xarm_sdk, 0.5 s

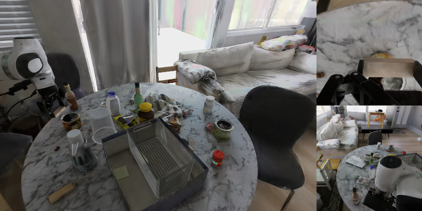R 470 253 91, 1 0 -100, 90 44 1, 75. Camera 222 -515 583, 68 46 -57, 57 -82 1
arm.set_servo_cartesian([469.8, 253.0, 91.4, 179.4, 0.2, 115.8])
arm.set_gripper_position(726)

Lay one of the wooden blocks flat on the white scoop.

arm.set_servo_cartesian([431.0, 165.5, 154.2, 180.7, -0.2, 125.4])
arm.set_gripper_position(338)
